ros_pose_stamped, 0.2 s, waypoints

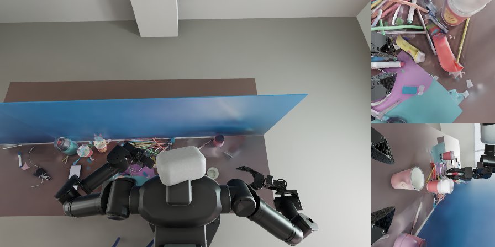R 138 -311 109, 30 90 -31, 95 -31 0, 77. L 232 234 64, -10 -14 -98, -83 56 0, 24. Camera -16 -28 1380, 36 0 -93, -1 -100 -1
right_pose: {position: {x: 0.1376, y: -0.3114, z: 0.1086}, orientation: {x: -0.656, y: -0.474, z: -0.476, w: 0.345}}
right_gripper: {position: 0.0768}
left_pose: {position: {x: 0.2317, y: 0.2340, z: 0.0638}, orientation: {x: 0.466, y: -0.880, z: 0.041, w: 0.078}}
left_gripper: {position: 0.0242}

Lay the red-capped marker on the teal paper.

right_pose: {position: {x: 0.1374, y: -0.3112, z: 0.1086}, orientation: {x: -0.656, y: -0.473, z: -0.476, w: 0.345}}
right_gripper: {position: 0.0771}
left_pose: {position: {x: 0.2323, y: 0.2335, z: 0.0633}, orientation: {x: 0.466, y: -0.880, z: 0.040, w: 0.079}}
left_gripper: {position: 0.0243}
